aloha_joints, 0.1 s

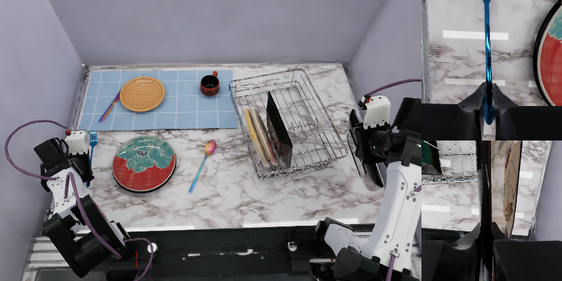R joints -24 57 79 -75 -14 -31, 197 -364 272, 61 -1 -79, 15 -98 13, 10. L joints 36 69 36 -22 20 26, 240 437 68, 62 6 -78, 8 -100 -1, 8. Camera -166 43 953, 50 -1 -86, -1 -100 1
[0.630, 1.204, 0.620, -0.375, 0.351, 0.462, 0.09, -0.420, 1.001, 1.373, -1.309, -0.239, -0.547, 0.12]

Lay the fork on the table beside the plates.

[0.652, 1.245, 0.480, -0.211, 0.415, 0.500, 0.00, -0.478, 0.942, 1.224, -1.244, -0.106, -0.631, 0.00]
